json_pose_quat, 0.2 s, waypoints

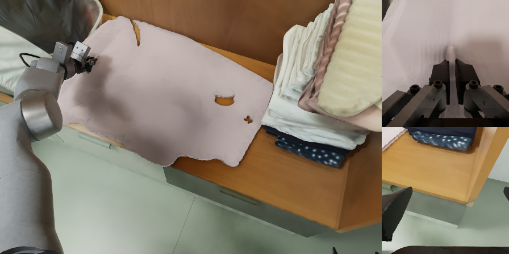R 307 -336 195, 80 20 -56, 27 -96 3, 98. L 684 644 21, 75 3 -66, -7 -99 -12, 9. Camera 117 15 989, 40 16 -90, 37 -93 0
{"right": {"position": [0.307, -0.336, 0.195], "rotation": [0.049, -0.875, -0.127, -0.464], "gripper": 0.098}, "left": {"position": [0.684, 0.644, 0.021], "rotation": [0.043, -0.911, 0.056, -0.407], "gripper": 0.009}}

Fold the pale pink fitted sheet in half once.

{"left": {"position": [0.685, 0.643, 0.052], "rotation": [0.043, -0.910, 0.054, -0.409], "gripper": 0.000}}
